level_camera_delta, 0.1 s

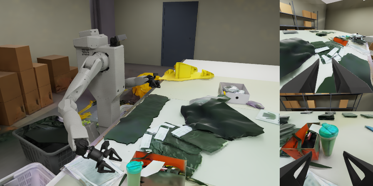R -121 725 896, 91 31 -27, -29 1 -96, 90. L 166 610 1837, 34 8 -94, -93 -11 -34, 35. Camera 881, 0 34 94, 100 0 0

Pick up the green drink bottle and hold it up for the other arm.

R507496497499499498501 L500500500500500500501
